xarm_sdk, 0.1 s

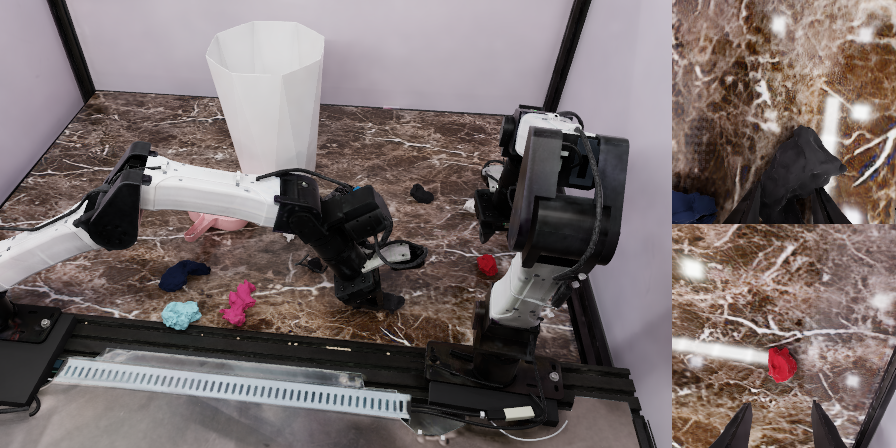R 224 -412 87, 16 3 -99, 16 -99 0, 42. L 125 -214 19, 8 -47 -88, -99 -16 0, 34. Camera -486 -221 767, 72 9 -69, 12 -99 0
right.set_servo_cartesian([223.6, -412.2, 86.9, -179.7, -9.5, 9.4])
right.set_gripper_position(375)
left.set_servo_cartesian([124.8, -214.0, 18.7, -179.8, -28.5, -80.6])
left.set_gripper_position(302)

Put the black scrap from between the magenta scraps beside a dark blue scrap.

right.set_servo_cartesian([223.7, -412.2, 87.1, -179.8, -9.6, 9.4])
right.set_gripper_position(380)
left.set_servo_cartesian([125.6, -212.4, 25.2, -179.8, -28.6, -81.1])
left.set_gripper_position(656)
